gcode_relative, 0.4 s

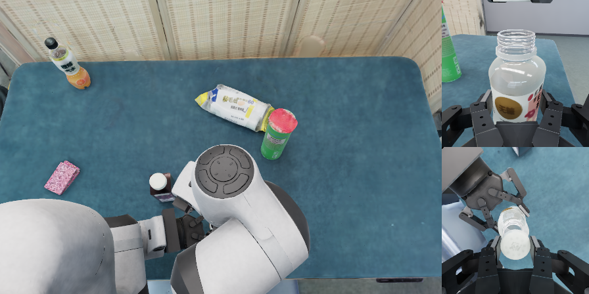R 314 -27 219, 1 -1 -100, 88 -47 1, 37. L 312 -18 97, 20 -93 -32, -98 -21 1, 58. Camera 202 -26 875, 39 1 -92, 0 -100 -2

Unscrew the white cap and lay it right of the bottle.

T1 G91 G1 X-0.1 Y0.0 Z-0.1 A0.0 B-0.1 C0.0 S0.0
T2 G91 G1 X0.1 Y0.1 Z0.6 A0.0 B0.0 C0.0 S48.7
